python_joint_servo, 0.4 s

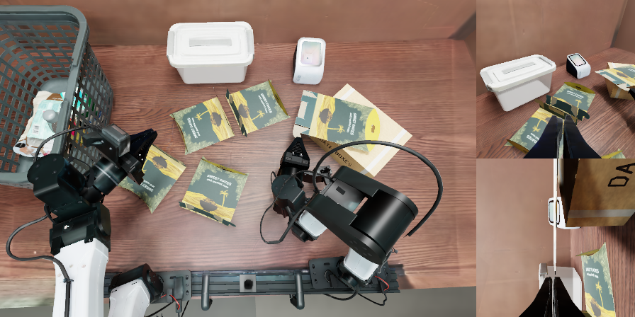R joints 42 111 17 78 61 103, 332 -154 104, 94 -32 -10, -9 4 -99, 1. L joints 17 56 31 9 57 12, 306 189 265, 74 -66 -14, -66 -75 2, 0. Camera 60 29 792, 33 -3 -94, -8 -100 0
right.servo_j([0.724, 1.932, 0.295, 1.367, 1.059, 1.790])
right.gripper.move(0.001)
left.servo_j([0.291, 0.975, 0.544, 0.155, 0.996, 0.206])
left.gripper.move(0.000)

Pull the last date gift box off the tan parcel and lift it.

right.servo_j([0.749, 1.907, 0.241, 1.392, 0.962, 1.766])
right.gripper.move(0.000)
